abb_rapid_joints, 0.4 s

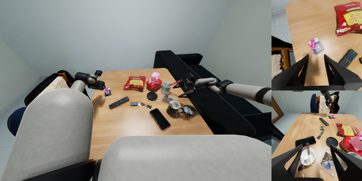R joints -41 63 -54 -75 46 -31 -80, 468 -223 193, -8 89 -45, 99 10 2, 82. L joints -11 40 3 -104 27 65 -18, 594 341 127, 58 -12 -81, -21 -98 -1, 46. Torso joints 629. Base. Camera 67 60 615, 70 0 -71, -1 -100 -1
T_ROB_R: MoveAbsJ [-40.7,62.8,-54.1,-74.8,46.1,-31.3,-79.6], vmax, fine, tool0;
T_ROB_R: g_MoveTo 81.6;
T_ROB_L: MoveAbsJ [-10.9,39.8,2.5,-103.9,27.2,64.8,-17.5], vmax, fine, tool0;
T_ROB_L: g_MoveTo 45.6;
Set_torso [629.4];
Set_base [0.0,0.0,0.0];

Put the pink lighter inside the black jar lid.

T_ROB_R: MoveAbsJ [-43.9,59.4,-53.6,-76.3,41.3,-24.2,-77.4], vmax, fine, tool0;
T_ROB_R: g_MoveTo 90.0;
T_ROB_L: MoveAbsJ [-14.6,33.7,2.5,-93.4,24.2,62.3,-14.9], vmax, fine, tool0;
T_ROB_L: g_MoveTo 43.9;
Set_base [0.1,0.0,0.1];
